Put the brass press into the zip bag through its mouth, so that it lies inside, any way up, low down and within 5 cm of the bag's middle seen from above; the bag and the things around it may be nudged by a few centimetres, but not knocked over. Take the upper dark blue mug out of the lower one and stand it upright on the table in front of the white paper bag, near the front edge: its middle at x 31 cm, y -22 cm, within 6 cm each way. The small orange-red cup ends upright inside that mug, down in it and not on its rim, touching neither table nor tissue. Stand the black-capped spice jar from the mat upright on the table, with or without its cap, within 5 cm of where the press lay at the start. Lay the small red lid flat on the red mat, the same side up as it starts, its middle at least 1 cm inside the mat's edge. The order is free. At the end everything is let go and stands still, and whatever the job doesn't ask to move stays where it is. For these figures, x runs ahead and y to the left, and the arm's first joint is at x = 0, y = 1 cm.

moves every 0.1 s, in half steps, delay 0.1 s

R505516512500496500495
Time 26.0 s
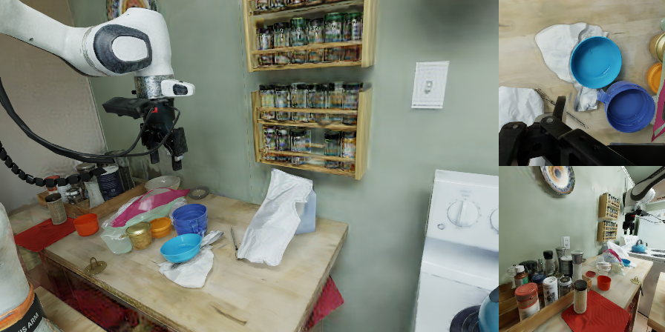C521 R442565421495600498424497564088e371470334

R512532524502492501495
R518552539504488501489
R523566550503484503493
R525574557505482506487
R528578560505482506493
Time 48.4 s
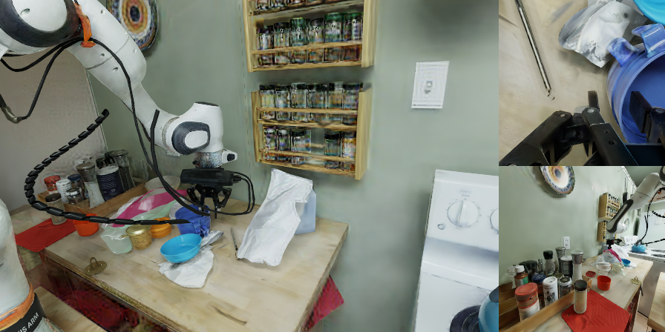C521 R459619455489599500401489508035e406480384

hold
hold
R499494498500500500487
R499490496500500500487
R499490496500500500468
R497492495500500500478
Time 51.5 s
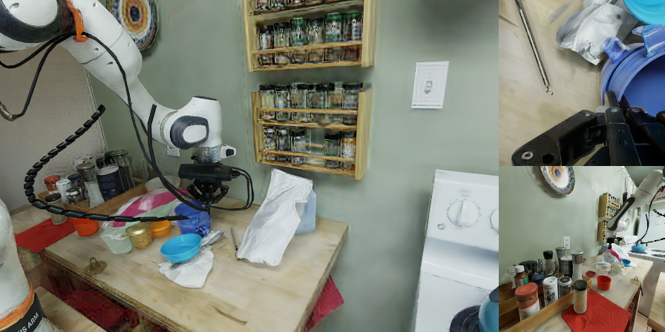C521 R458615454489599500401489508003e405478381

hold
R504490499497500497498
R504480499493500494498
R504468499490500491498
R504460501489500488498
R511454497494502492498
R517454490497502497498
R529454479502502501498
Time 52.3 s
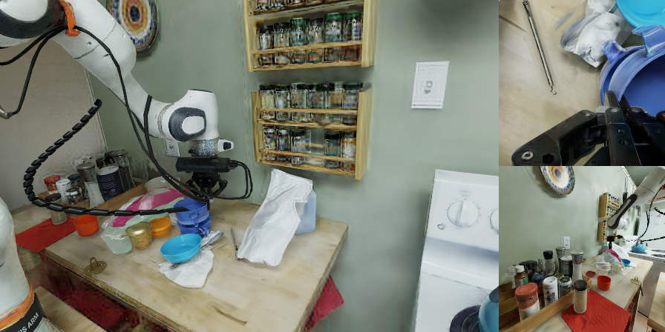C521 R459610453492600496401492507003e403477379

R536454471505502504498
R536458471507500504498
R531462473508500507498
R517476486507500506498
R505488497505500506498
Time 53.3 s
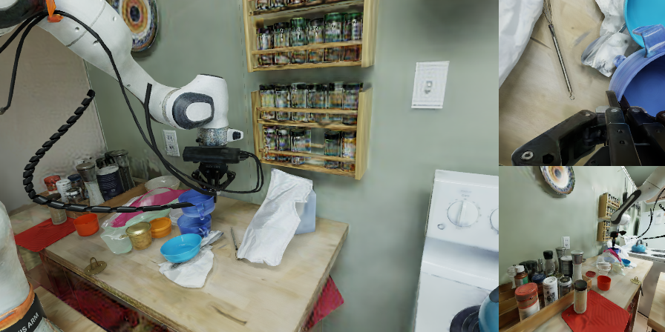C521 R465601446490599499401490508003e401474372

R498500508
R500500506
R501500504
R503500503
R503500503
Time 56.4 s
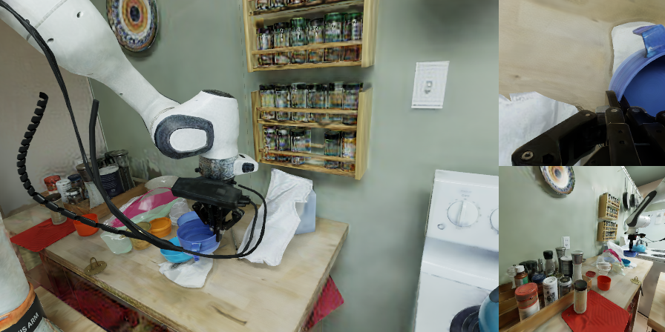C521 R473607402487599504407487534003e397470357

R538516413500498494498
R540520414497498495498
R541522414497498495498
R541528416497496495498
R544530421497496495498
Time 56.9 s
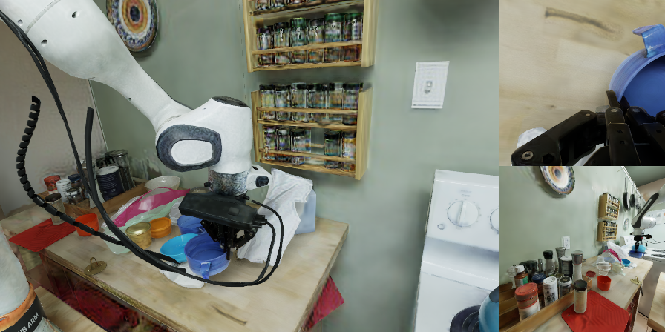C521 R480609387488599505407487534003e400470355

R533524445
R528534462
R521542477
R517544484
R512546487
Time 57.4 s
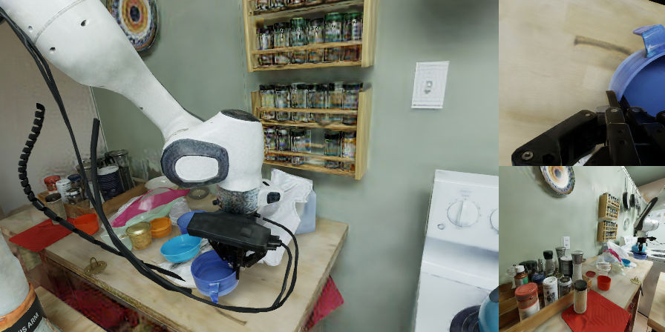C521 R484615379489599504406488533003e404472357

R511540491
R508534494
R507528496
R507522498
R506520500
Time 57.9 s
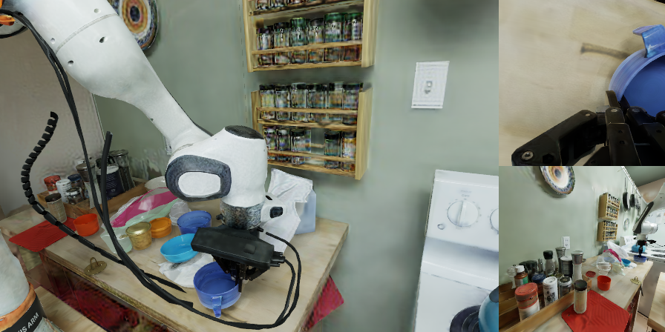C521 R485621377488599503406488533003e409474361

R506520502
R506520502
R506516500
R506510500
R507506498
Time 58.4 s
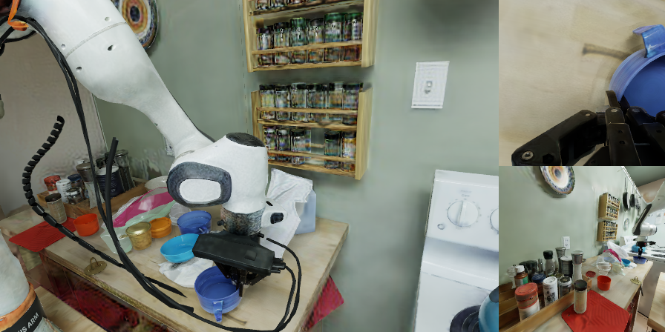C521 R485624378488599503406488533003e411475362

R504502499501500496528
R504500499501500496528
R504500499501500496525
R502500499499500498516
R499502498501500498507
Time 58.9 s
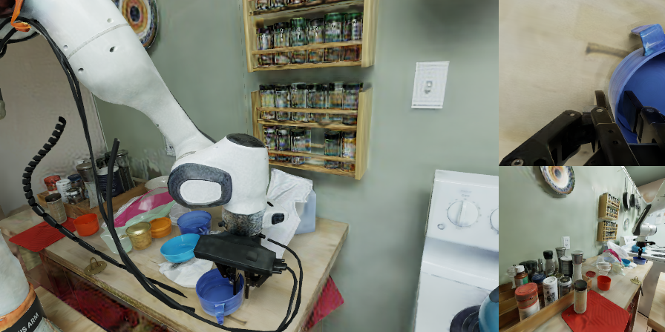C521 R486624378489599503406489533027e412475363

hold
R496502499
R494502498
R494502498
R496500499
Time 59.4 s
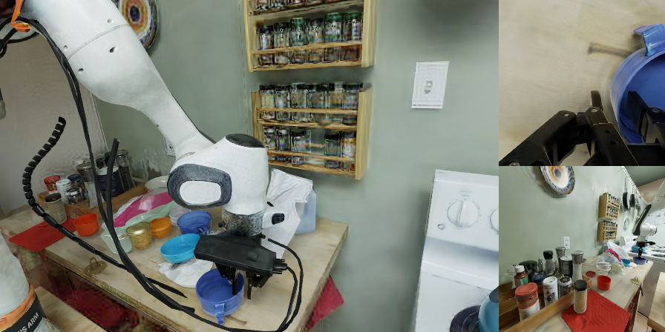C521 R486625378490599503406489533030e412475363

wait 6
R499476502
R499456502
R488428507
R474406509
R447412518
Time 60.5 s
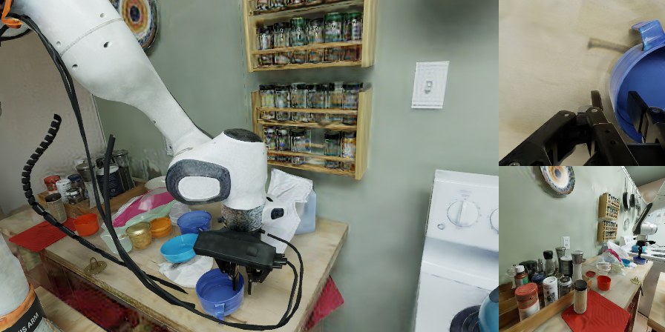C521 R486621379491599504406490532030e409474361

R424428526
R405454533
R395472538
R395482540495502503500
R397484539
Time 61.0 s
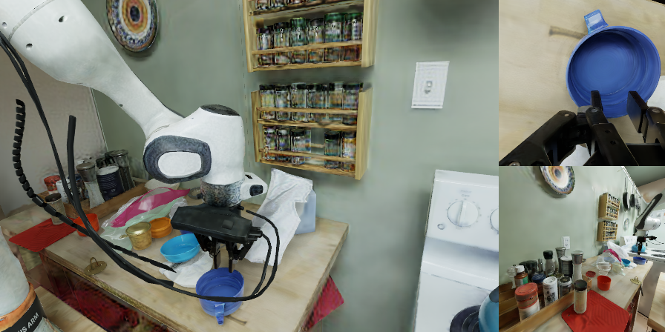C521 R475611385490599505406489532030e396469352

R402484538
R403484539
R404484537
R404484537
R405486535
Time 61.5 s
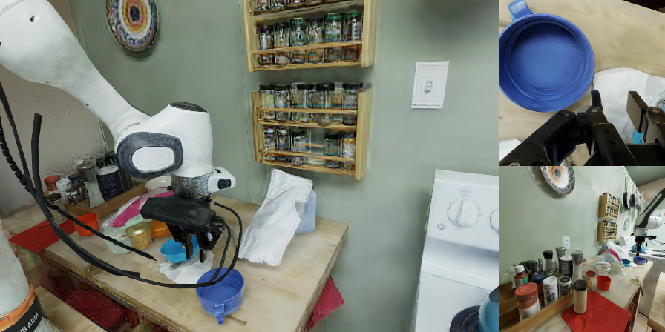C521 R456610394489599504406488532030e386468346

R406486535
R405488535
R405488535
R405490535
R403492534
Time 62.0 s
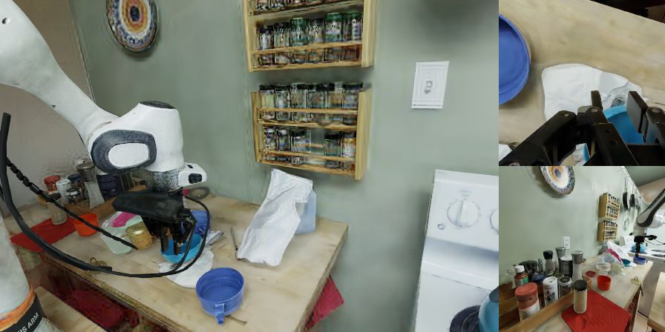C521 R440609401490599503406489531030e377468341

R403494534
R401494534501504498500
R401496534499504496500
R401498534500502494500
R401500534500502494500
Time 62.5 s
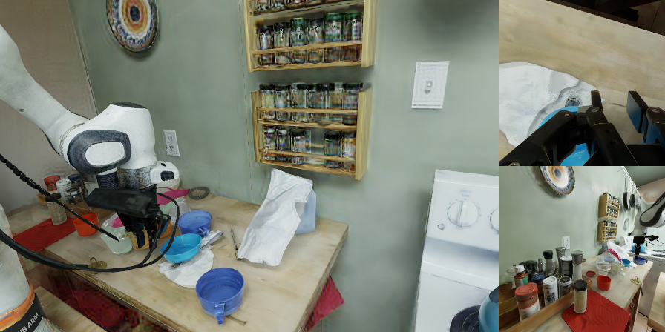C521 R423609407491600502405491531030e370469336

R401500532500502494500
R402502530500502494505
R405504527500502492505e341544518
R408506521500502492506e337552511
R410506516498500491500e363552492
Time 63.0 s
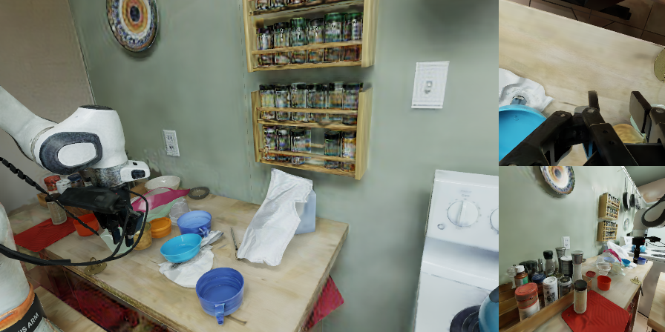C521 R405611414493600502405493531035e360472335

R407506513496498491500e399546475
R409504513496498493500
R435498510
R438498511
R438498511498502499500
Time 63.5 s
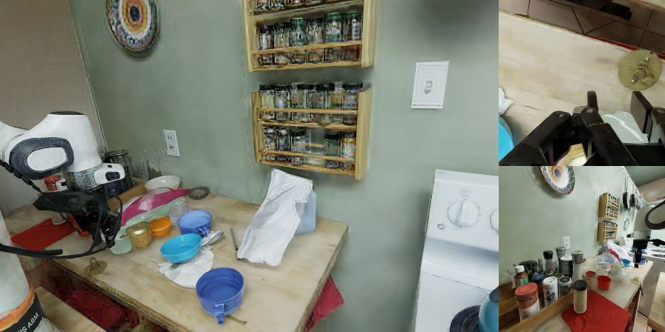C521 R393613416499600501404498529037e346477334

R436498513e487510480
R439498516
R451494517
R456492516
R458492515
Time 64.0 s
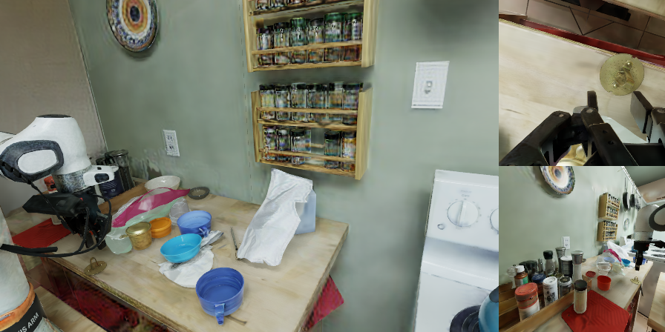C521 R387614417500600501404500529037e345478333

R456492514
R454494514498502501500e486510490
R452494515e484510489
R452494513
R463492512
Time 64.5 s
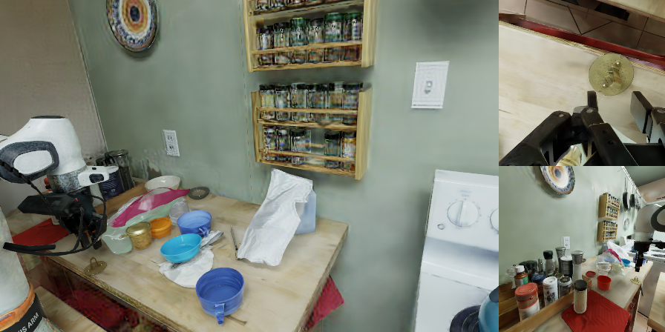C521 R383615418501600501404501529037e344479332

R470490510
R474490509
R474490509
R474490509
R474490509
R479490508
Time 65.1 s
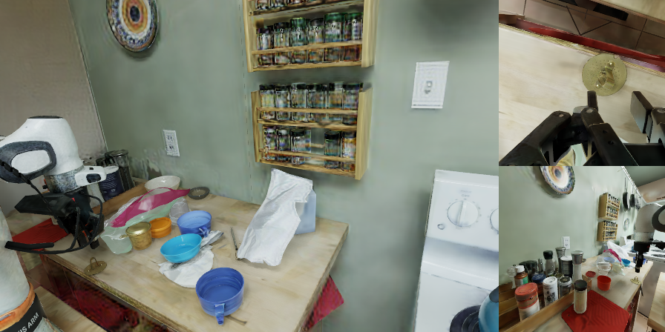C521 R381615419501600500404500529037e343479332

R488494505
R496496501
hold
hold
hold
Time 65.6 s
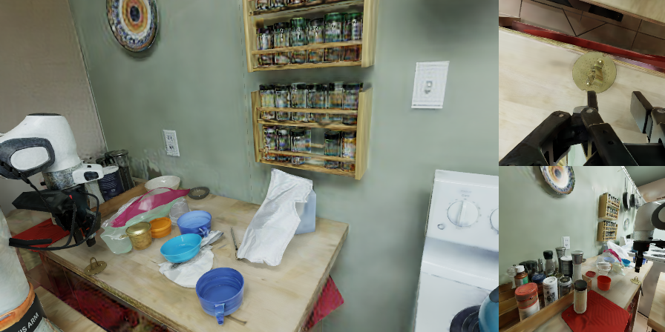C521 R379613420499600500405499530037e342480331

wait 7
R503510497500508500500
R506516495500518500500
R508530494498534499500
R510540495500544500500
R511548497499552502500
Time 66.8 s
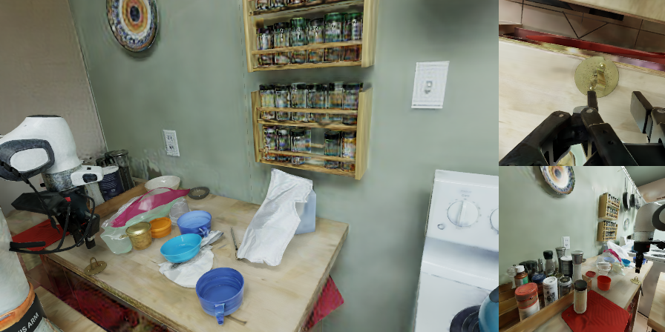C521 R379615419500600499408501539037e342480332

R511550497499554504500
R508550500501544504500e521478585
R503546503501530504500e526478583
R498540506501520504500
R495534509503512505500
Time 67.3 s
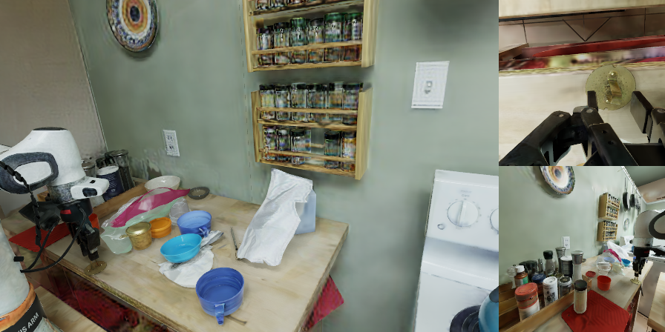C521 R382622417501600498421503561037e343478341

R492530512503508505500
R492528514505506506500
R489526516504506507500
R489526516504504507500e535486560
R489518516502504507500e525490549
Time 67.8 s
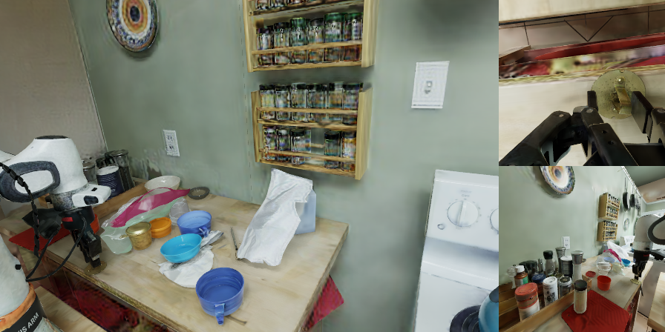C521 R382627416502600497423503564037e346476349

R491512518502502507500
R493506519505502506500
R494502519505500506500
R495502517505500504500
R495502517505500504500
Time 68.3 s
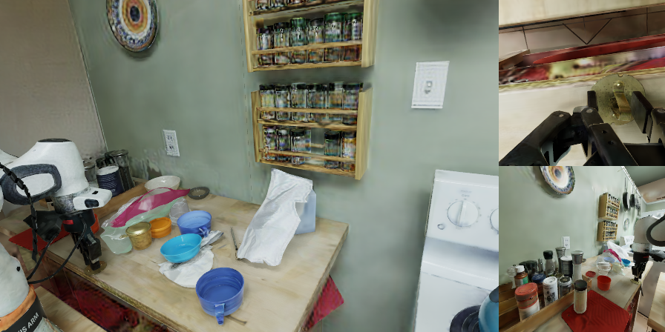C521 R382629416501600497424503565037e348475353

R496502513505500504500
R495502509
R497502503
hold
hold
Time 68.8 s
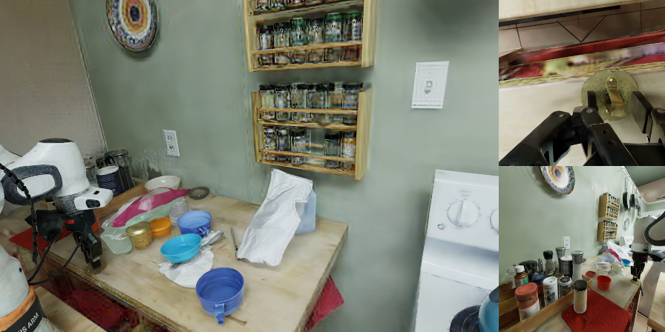C521 R381629418499600499424500565037e350474355

hold
hold
hold
R502498499498500499463
R502498499498500499463
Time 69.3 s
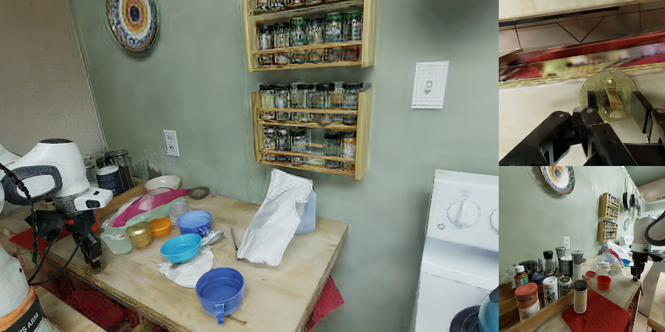C521 R381629418499600499424499565036e350474355

R502498499498500499466
R502498499498500499476
R502498499498500499485
R502500499498500499490
R501500498498500499490
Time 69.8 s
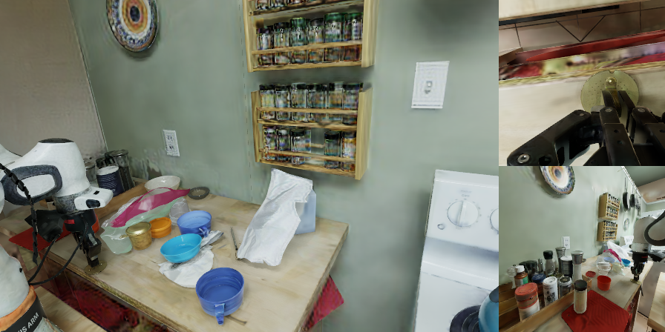C521 R381629418499600499424500565010e350474355

R501500498498500499490
hold
hold
hold
hold
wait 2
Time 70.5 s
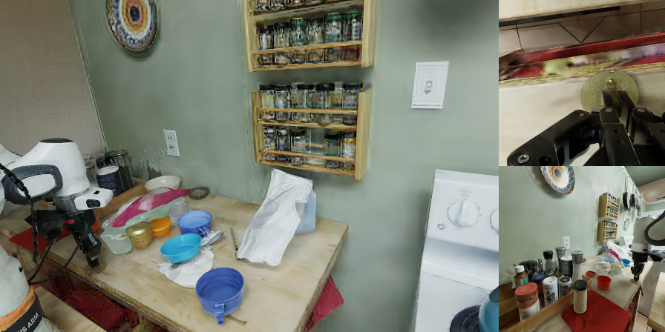C521 R381629418499600499424500565010e350474355

hold
hold
R502480501
R501462502
R503438505
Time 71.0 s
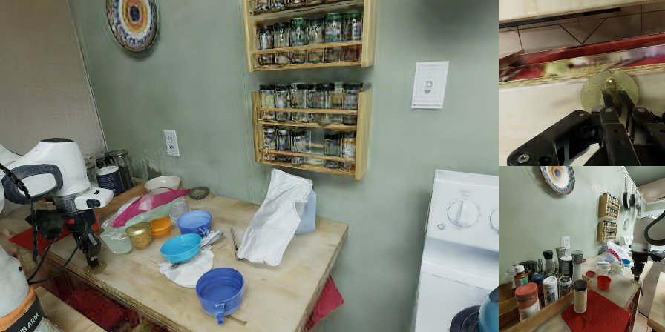C521 R381628418498600497424500565010e348475353

R504422509
R504402507506498495490
R503388505506498495490
R503370505506498495490
R505358506506498495490
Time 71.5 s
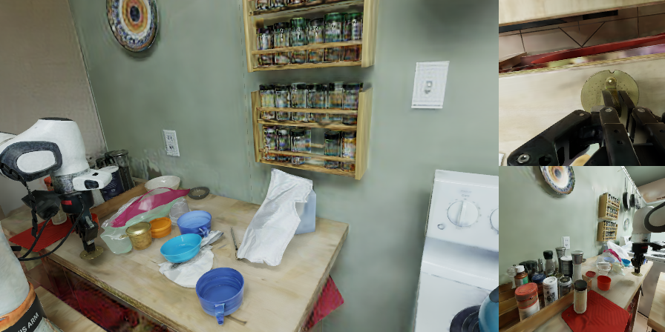C521 R381615418497600496424500565010e338482336

R510374509507492496490
R518396511507486498490
R521430512506472502490
R521452512503458503490e504496499
R524468517502448507490e515478519
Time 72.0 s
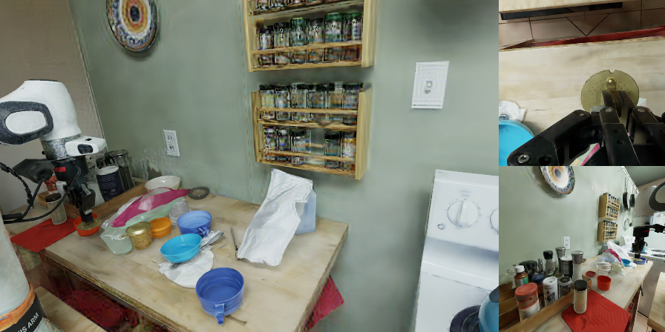C521 R385594420502600498420503560010e330492321

R529476521502444507490
R535478525500444508490
R535482529500442508490
R534486533499442510490
R537488538501442511490
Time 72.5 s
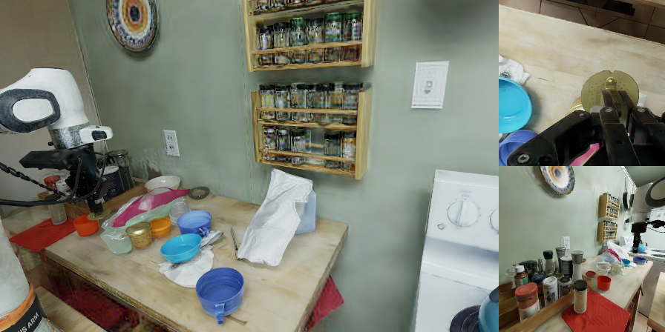C521 R393588422504600498404504528010e332489324

R540492541501442511490
R542494543504442509490
R543498546504442509490
R545500546504442509490
R554502551500448508490
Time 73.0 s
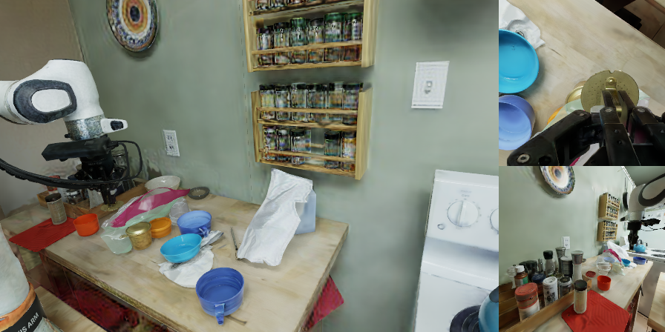C521 R402585426503600498400503495010e338482331

R562504553498454508490
R570506560496458507490
R575510565493462508490
R576514568493464508490
R574518569495468509490
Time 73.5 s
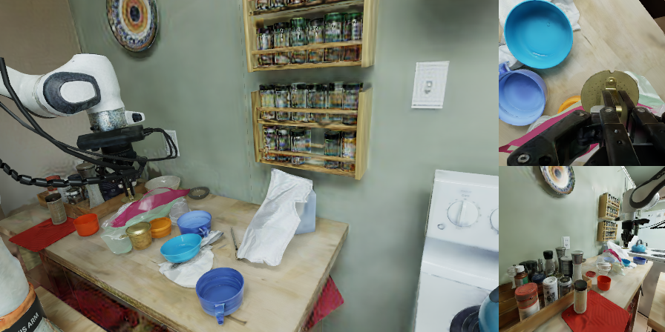C521 R415583432506600494404504472010e348475342

R552522559497474510490
R542524556497478510490
R535522552500478508490
R534520549500480506490
R531520544500482506490
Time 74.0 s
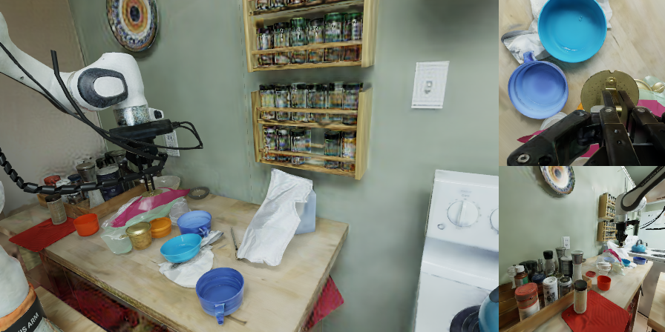C521 R425584438506599491408502462010e360471352

R520520537502484507490
R515520535502486507490
R513520533502486507490
R513520533503486505490
R514520531502486507490
